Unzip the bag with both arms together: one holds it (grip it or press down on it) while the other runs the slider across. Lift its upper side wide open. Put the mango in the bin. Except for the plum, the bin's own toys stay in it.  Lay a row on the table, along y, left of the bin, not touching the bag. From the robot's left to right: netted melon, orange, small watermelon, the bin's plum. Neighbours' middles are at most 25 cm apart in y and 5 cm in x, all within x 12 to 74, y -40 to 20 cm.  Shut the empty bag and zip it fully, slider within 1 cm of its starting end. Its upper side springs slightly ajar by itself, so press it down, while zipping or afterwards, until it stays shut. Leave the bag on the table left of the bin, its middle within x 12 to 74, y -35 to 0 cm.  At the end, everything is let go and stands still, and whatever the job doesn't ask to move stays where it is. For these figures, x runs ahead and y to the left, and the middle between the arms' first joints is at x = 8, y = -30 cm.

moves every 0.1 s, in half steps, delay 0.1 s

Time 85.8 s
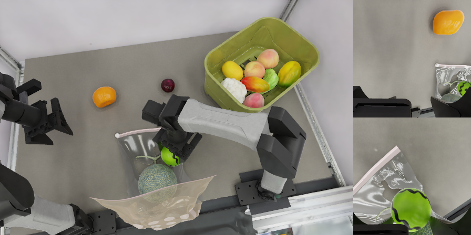C568 R497690294503600493582494444071 L411675303530595509589469533074

R472460486494498516490
R471460484494498516490
R469460485492498517490
R473464483491498515490
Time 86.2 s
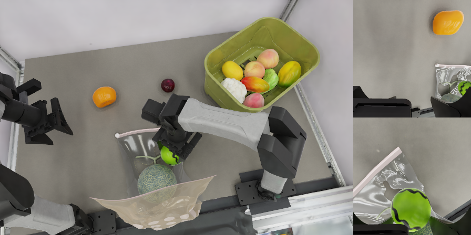C568 R496689294502600494582495444071 L411675303529595509589469533074

R479474483492498512490
R488486483492498506490
R494494487495498502490
R497498493
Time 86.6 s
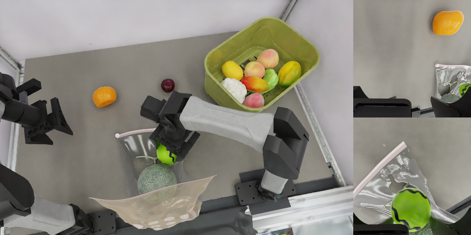C568 R494685293496600492583499444071 L411675304529595509589469533074

hold
hold
hold
hold
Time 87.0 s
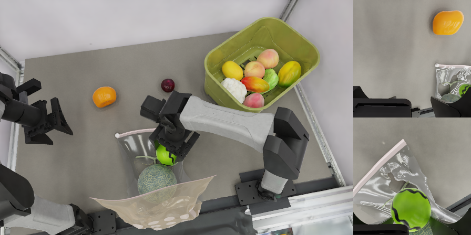C568 R494685293496599491583498444071 L411675304529595509589469533074

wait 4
R493496523506494499490
R484490544513486499490
R473488569521478497490
R474498584525474491490
R483510582523476488490
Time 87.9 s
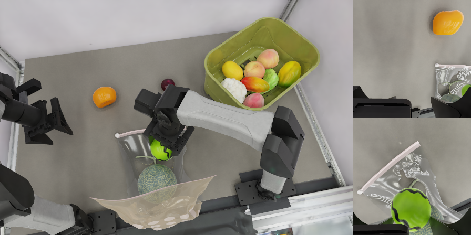C568 R488679299493600497588505453071 L411675304530595509589469533074

R486512587526474489490
R485508590529470487490
R491512574523476488490
R490514577527476488490
